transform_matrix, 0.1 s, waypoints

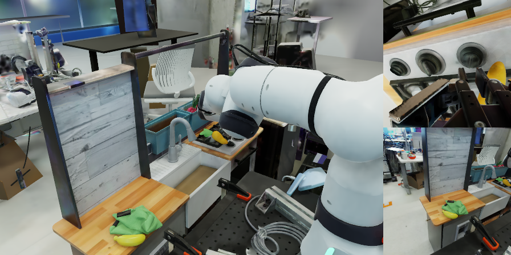R 590 -571 72, 21 -38 -90, 33 90 -30, 16. Camera -29 538 724, 55 -71 -44, -79 -61 0
matrix: -0.920 0.327 0.215 0.590 0.231 0.897 -0.378 -0.571 -0.316 -0.298 -0.901 0.072; gripper: 0.016

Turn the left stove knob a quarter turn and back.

matrix: -0.914 0.335 0.229 0.593 0.230 0.892 -0.388 -0.575 -0.334 -0.302 -0.893 0.048; gripper: 0.015
